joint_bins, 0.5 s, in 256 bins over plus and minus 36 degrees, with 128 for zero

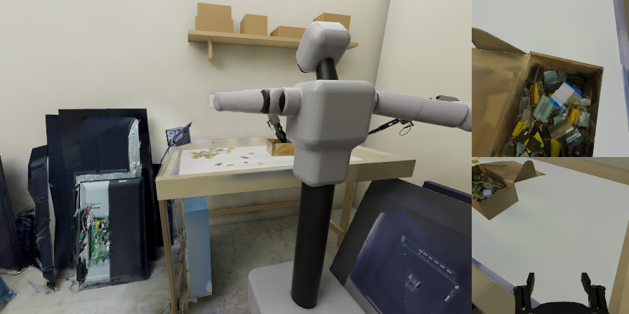R joints -75 47 84 -97 47 18 72, 257 -531 146, 71 39 -58, 48 -88 0, 70. L joints -90 26 92 -91 -62 55 -34, 436 -63 77, 6 -46 -88, -99 -13 0, 16. Camera -667 509 314, 94 -22 -27, -23 -97 0

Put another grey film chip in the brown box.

128 128 128 128 128 128 128 255 116 158 130 109 116 126 127 172
